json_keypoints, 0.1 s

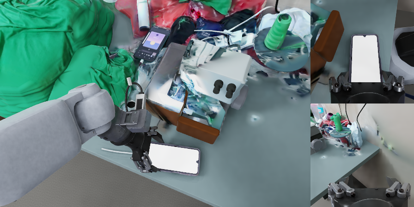R 302 -451 252, 76 30 -58, 38 -93 1, 90. L 381 244 23, -6 -49 -87, -99 10 1, 80. Camera 181 249 731, 46 2 -89, 5 -100 0
{"right": {"points": [210.8, -487.6, 321.8, 281.0, -400.6, 251.7, 322.6, -502.2, 253.2]}, "left": {"points": [388.5, 302.8, 126.8, 331.5, 248.7, 23.3, 430.7, 238.7, 21.9]}}

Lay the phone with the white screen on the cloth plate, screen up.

{"left": {"points": [387.8, 309.9, 180.4, 344.6, 250.2, 76.9, 427.7, 247.3, 77.3]}}
